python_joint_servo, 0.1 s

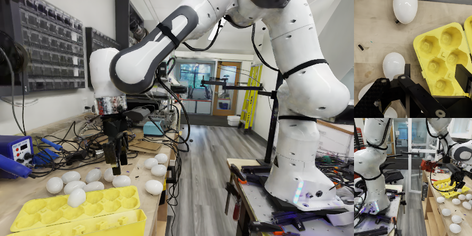R joints -7 21 14 -116 -1 130 3, 555 80 111, -15 6 -99, -5 100 7, 65. Camera 368 566 383, 5 -98 -21, -100 -6 5
arm.servo_j([-0.120, 0.373, 0.245, -2.031, -0.015, 2.276, 0.057])
arm.gripper.move(0.065)

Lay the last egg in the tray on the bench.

arm.servo_j([-0.144, 0.340, 0.304, -2.243, 0.002, 2.840, -0.101])
arm.gripper.move(0.064)
